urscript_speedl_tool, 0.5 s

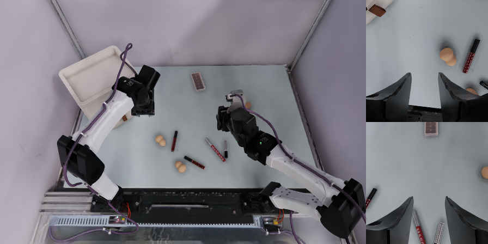R 142 736 471, -23 35 91, 97 4 23, 43. L -175 747 491, -12 88 45, 99 10 6, 35. Camera 949, -2 86 51, 100 2 0

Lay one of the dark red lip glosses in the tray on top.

speedl(in_tool([0.010, 0.098, -0.060, -0.11, 0.03, 0.03]), a=5) # right
rq_move(129) # right
speedl(in_tool([-0.047, 0.087, 0.052, -0.09, -0.15, 0.10]), a=5) # left
rq_move(151) # left
